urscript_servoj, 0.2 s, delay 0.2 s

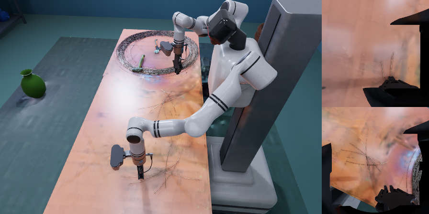R joints 23 92 -95 -117 -124 -120 194, 232 -266 139, 0 0 -100, 48 -87 0, 12. L joints -40 -94 97 40 133 79 -188, 367 361 10, 0 0 -100, 18 -98 0, 1. Camera 244 816 930, 6 -70 -71, -100 -8 0
servoj([0.4022, 1.6014, -1.6586, -2.0450, -2.1678, -2.0919, 3.3778]) # right
rq_move(204) # right
servoj([-0.7037, -1.6399, 1.6878, 0.6960, 2.3213, 1.3716, -3.2772]) # left
rq_move(250) # left

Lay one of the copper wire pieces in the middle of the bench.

rq_move(207) # right
servoj([-0.6967, -1.6309, 1.6873, 0.7282, 2.3204, 1.3931, -3.2898]) # left
rq_move(255) # left
